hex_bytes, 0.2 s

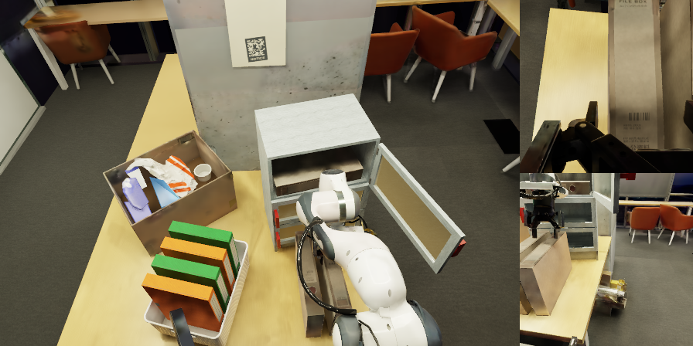R 177 1129 582, 3 90 -43, -100 -1 -9, 81. Camera 1389, -5 74 67, 100 7 0

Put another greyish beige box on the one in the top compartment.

7FF7F880880080080017D
